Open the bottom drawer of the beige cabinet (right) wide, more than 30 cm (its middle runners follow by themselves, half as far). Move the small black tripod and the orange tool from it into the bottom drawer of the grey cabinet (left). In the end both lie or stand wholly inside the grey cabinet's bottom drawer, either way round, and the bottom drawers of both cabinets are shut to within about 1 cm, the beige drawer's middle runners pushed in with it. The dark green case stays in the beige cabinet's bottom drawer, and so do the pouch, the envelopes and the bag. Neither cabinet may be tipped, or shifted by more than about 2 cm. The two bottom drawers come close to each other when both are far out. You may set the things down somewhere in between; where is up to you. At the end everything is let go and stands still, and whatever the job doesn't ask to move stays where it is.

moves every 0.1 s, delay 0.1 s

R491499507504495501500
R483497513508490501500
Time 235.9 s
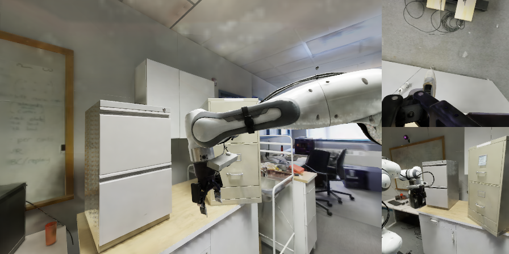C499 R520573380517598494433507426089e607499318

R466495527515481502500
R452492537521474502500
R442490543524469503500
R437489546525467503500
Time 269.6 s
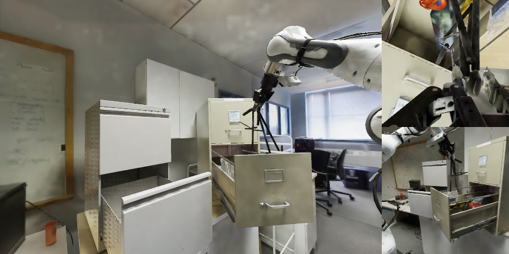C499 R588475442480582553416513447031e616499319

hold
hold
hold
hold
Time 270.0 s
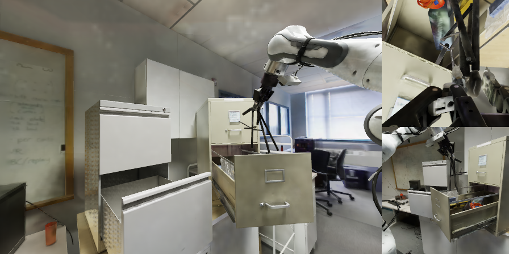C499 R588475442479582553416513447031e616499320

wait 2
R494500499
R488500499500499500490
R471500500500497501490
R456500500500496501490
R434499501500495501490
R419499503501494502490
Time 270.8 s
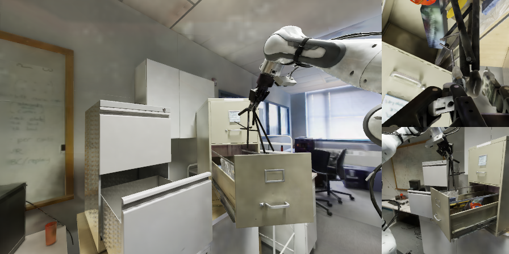C499 R577475441476583551419511443031e614499322

R409498504501493502490
R405498506502492502490
R405501507502492502490
R405505507502493502490
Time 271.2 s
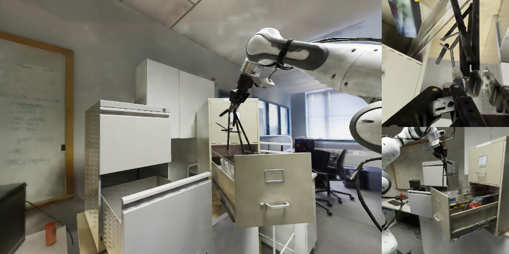C499 R549477439469583546425508435031e609500328

R408514503502494501490
R410520500502494500490
R415530495502495499490
R418537491501495499490
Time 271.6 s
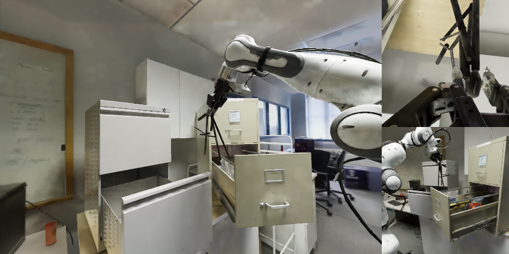C499 R520484437464584541431506428031e601501334

R422543487501495499490
R424548484501495498490
R426549479501496497490
R426548474500496497490
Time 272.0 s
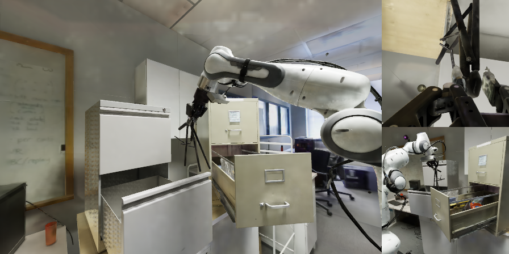C499 R495498431462585536436504423031e595503337

R427544466500497496490
R429541460500498496490
R430537455500498495490
R429533453500498496490
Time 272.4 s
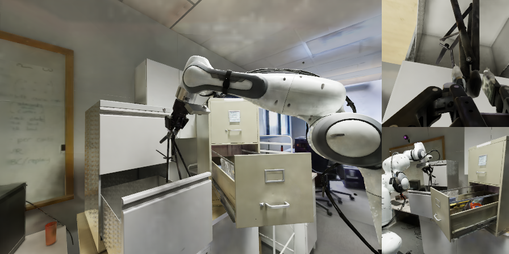C499 R473512417465589530440503420031e586506339

R429531453500499496490
R430531453499499495490
R437539458499499495490
R442545463499500496490
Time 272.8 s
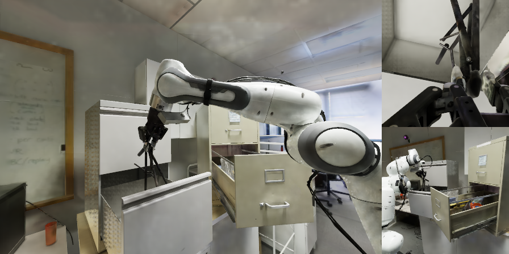C499 R451524400468591527443504418031e575511340

R458555476499500497490
R472561486
R485563497
R496566501503500500490
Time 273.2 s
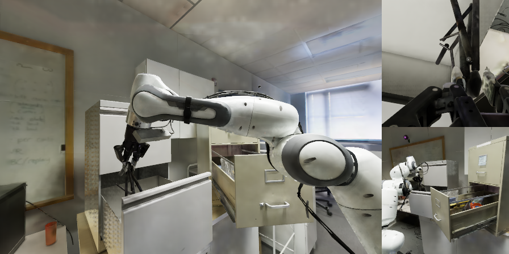C499 R438542393470593523443502418031e567516341

R505562501504500499490
R512556499504500499490
R516542497504501500490
R518531497504501500490
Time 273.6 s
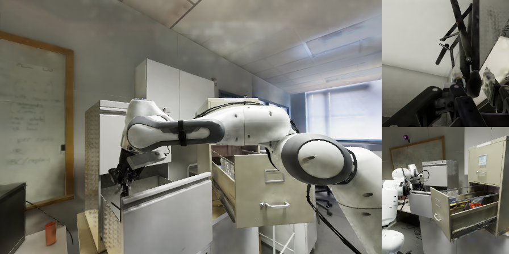C499 R435562394471593522443502418031e568516341

R518521497504500500490
R517515498505500500490
R516508499505500500490
R515503499504500500490
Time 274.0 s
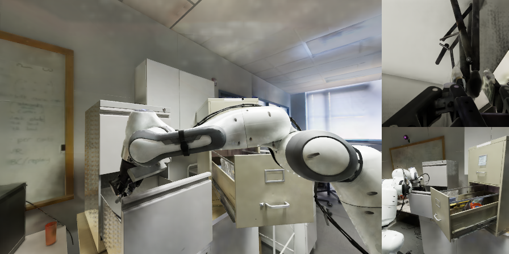C499 R436567393471593523443502418031e570514341

R514503500504500500490
R513503500504500500490
R513503500504500499490
R513503500504500499490
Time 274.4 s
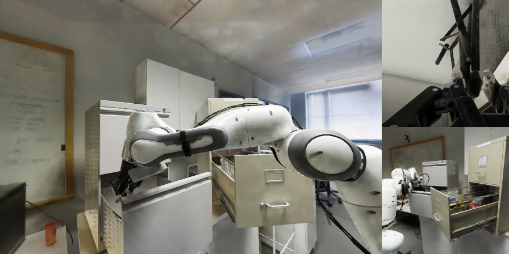C499 R437567393470593524442502418031e572513340

R512503500503500499490
R510506498
R508509496
R504510496
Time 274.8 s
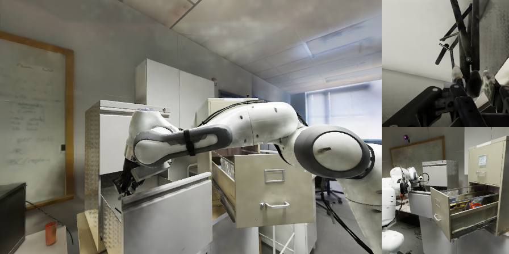C499 R439566394470592526442505419031e574511339

R501508497
R498504499
R498503500
R498503500
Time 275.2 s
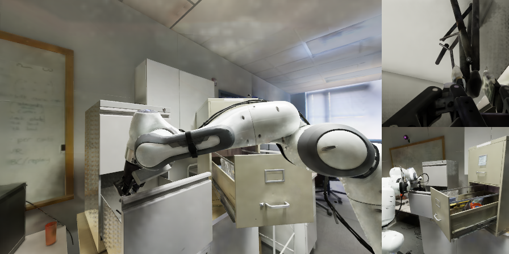C499 R440567393471592527442505418031e575511338

R498503500
R498503500
R498503500
R498503500
R498503500
R498503500
R498503500
R498503500
R498503500
R498503499499500500540
R498503499499500500540
R498503499499500500540
R498500500500500500540
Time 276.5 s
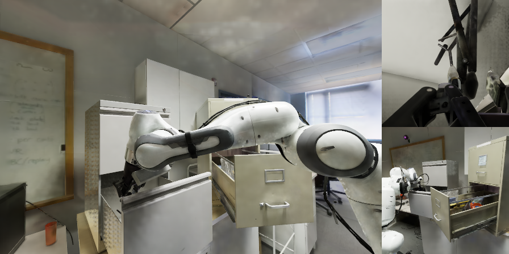C499 R440569393472592526442505418050e574511339

R499495500500500501539
R499491500501500501529
R500492500501500501520
R501494500500500500510
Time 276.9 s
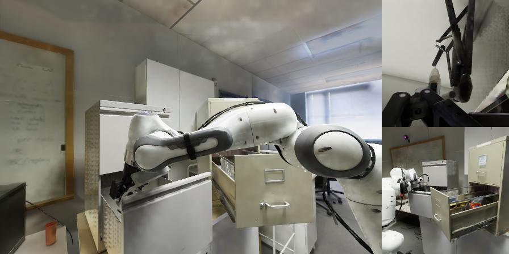C499 R439568393471592526443505418089e574511339

R502497500
R503499500
R503501499
R503501499
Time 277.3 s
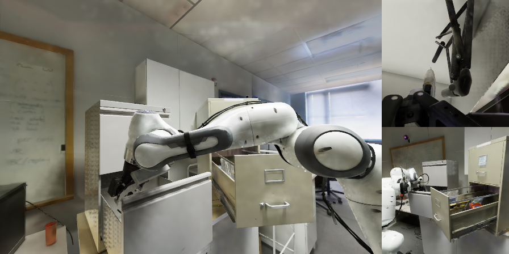C499 R439568393471592526442505418089e574511339

R503501499
R503501499
R502500499
hold
hold
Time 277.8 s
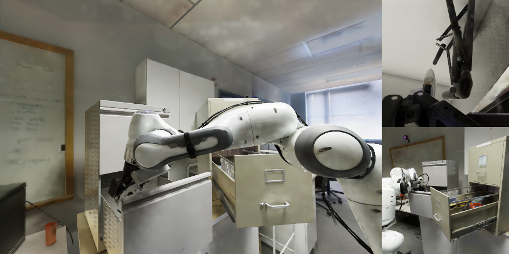C499 R439568393471592526442505418089e574511339

R503488497
R506477495
R511459491
R515446488
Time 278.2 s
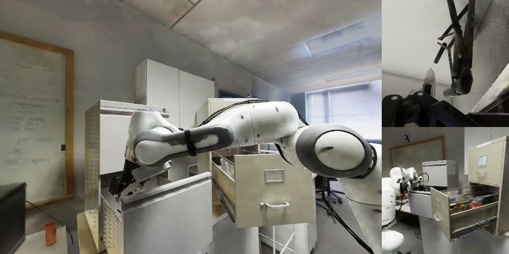C499 R441563393472592526442505419089e575510338

R528443504497507503500
R541446521494514504500
R554456543491522506500
R562465559490528507500
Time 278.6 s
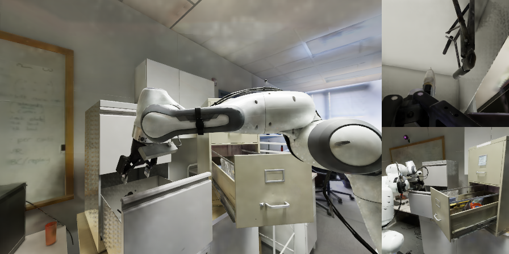C499 R451546396472592525434500425089e580507336

R565471565489531508500
R566474565488532509500
R567476561488534509500
R569477558488535509500
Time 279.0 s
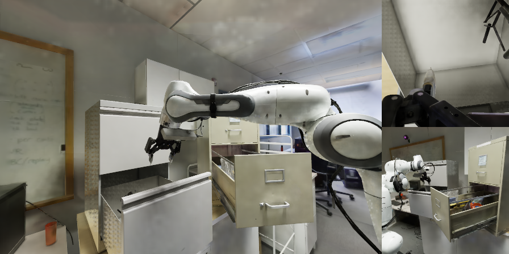C499 R472536416472593524414487451089e588505337

R572479553489537509500
R574481549490539510500
R577484543491540510500
R580488538492541510500
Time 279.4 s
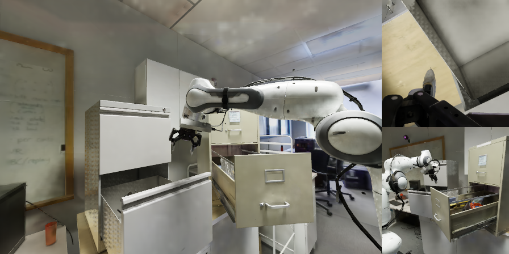C499 R494528434473593526404476488089e595503337

R582493534493542509500
R583495532493542509500
R583496531493542509500
R584496531493542510500
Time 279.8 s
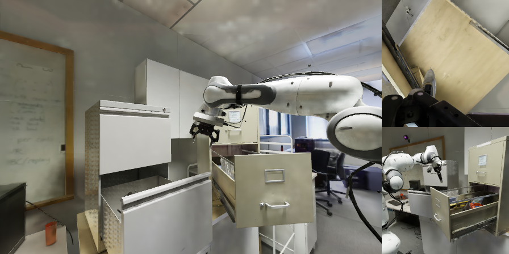C499 R519523446477593530410468530089e602501334

R584498532493542509500
R583499533493542509500
R582502534494543508500
R582504536495543507500
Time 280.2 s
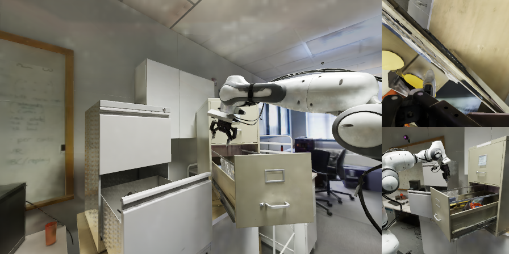C499 R546521456483593533434464566089e607500333

R582506538495543505500
R584507541495543503500
R585508544496544502500
R585510549496544501500
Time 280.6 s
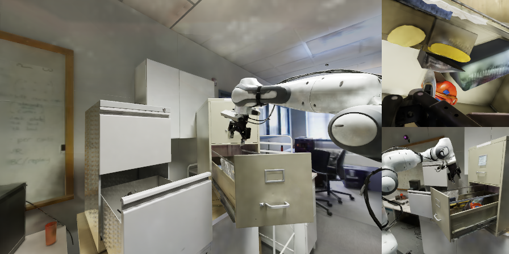C499 R572522465491594533470466589089e609501336

R583515552495543500500
R582519554494543499500
R566538553491534498500
R549555552488526497500
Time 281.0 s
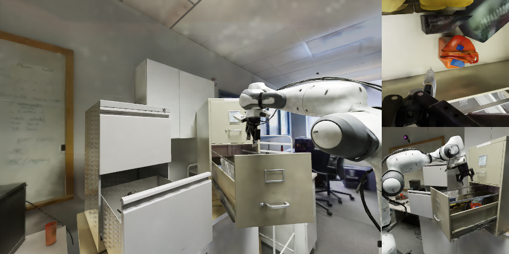C499 R597528477502596527508473596089e608505348

R527561546488515497500
R512561540489509498500
R504545531492505499500
R501530523494503499500
